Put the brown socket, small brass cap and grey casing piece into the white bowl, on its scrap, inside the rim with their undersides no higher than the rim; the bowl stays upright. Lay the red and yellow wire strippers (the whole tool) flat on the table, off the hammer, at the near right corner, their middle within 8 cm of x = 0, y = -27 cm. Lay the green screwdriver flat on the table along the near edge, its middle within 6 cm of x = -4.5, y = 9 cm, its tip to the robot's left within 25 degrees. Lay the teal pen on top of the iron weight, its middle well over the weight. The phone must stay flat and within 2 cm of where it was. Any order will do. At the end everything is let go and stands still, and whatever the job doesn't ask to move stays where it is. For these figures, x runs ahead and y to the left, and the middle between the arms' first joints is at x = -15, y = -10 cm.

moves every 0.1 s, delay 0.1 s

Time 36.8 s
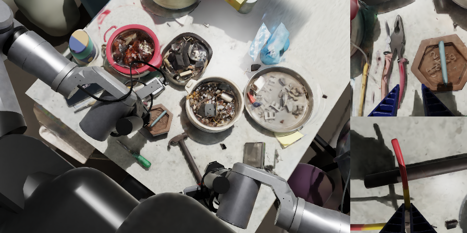C579 R528711239488599501473496596009e585613208 L472701301515596525559512420032e413604312

R506501477499499498492 L490497523499503502500
R511502472500500496492 L485498526497506503500
R512504463500500495492 L481496536499505503500e483481491
R506502476500499497492 L488497523e489491494
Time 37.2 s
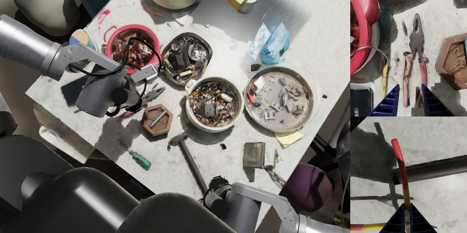C579 R532712229493600501473498596009e587614202 L466700311512597521552512415032e408595310

R503509483499499498492e500516484 L488498521499503502500
R505516487500500496492e497523483 L484498525497506503500
R506521483499501496492 L480497536498505503500
R503514489 L488498523499502501500
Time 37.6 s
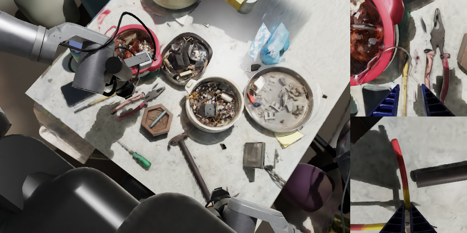C579 R534716221498600500472499596009e587619196 L460699320510598517545511411032e404590308

R502510495 L488498523499502502500
R500510500e497513489 L484499525497506503500
R501512499e496515486 L479497535498505503500
R501507499 L487498523
